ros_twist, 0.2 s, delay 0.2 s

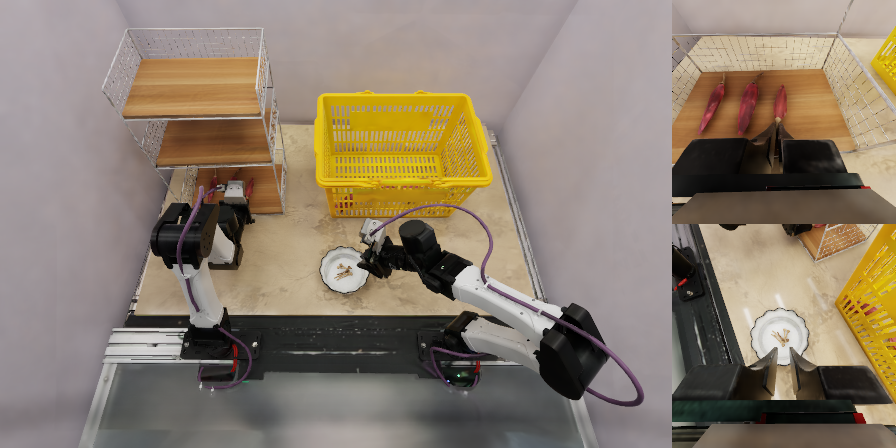R 191 -57 121, 32 81 -50, 93 -37 -2, 22. L 426 294 31, 98 -1 -21, -1 -100 2, 5. Camera -162 17 957, 48 -1 -88, 0 -100 1

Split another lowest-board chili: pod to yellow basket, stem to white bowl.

right_twist: {linear: {x: 0.023, y: 0.014, z: 0.008}, angular: {x: -0.04, y: 0.00, z: 0.23}}
right_gripper: {position: 0.021}
left_twist: {linear: {x: -0.075, y: -0.009, z: 0.047}, angular: {x: 0.00, y: 0.05, z: -0.26}}
left_gripper: {position: 0.004}
